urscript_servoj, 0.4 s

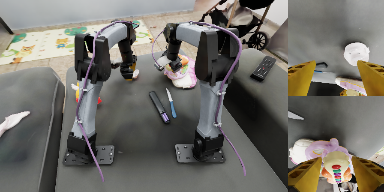R joints 12 124 106 -61 6 -113, 456 -154 81, 20 -6 -98, 81 57 13, 66. L joints -17 137 126 -86 11 -101, 406 69 74, -18 -14 -97, 98 -11 -17, 93. Camera -102 14 570, 58 -2 -81, -2 -100 1
servoj([0.2029, 2.1698, 1.8457, -1.0687, 0.1025, -1.9790]) # right
rq_move(74) # right
servoj([-0.3037, 2.3994, 2.2020, -1.5083, 0.1943, -1.7617]) # left
rq_move(0) # left

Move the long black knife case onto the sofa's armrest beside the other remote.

servoj([0.1994, 2.1487, 1.9680, -1.2117, 0.1069, -1.9834]) # right
rq_move(72) # right
